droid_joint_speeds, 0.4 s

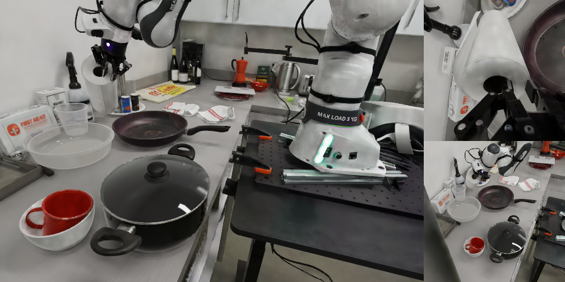R joints -9 29 -3 -112 -57 169 -53, 707 -116 264, 48 -27 -83, -88 -17 -45, 26. Camera 170 565 434, 18 -87 -46, -97 -24 7

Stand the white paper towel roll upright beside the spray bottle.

[-0.58, 0.06, 0.62, 0.24, 1.01, -0.23, -0.18, 1.00]
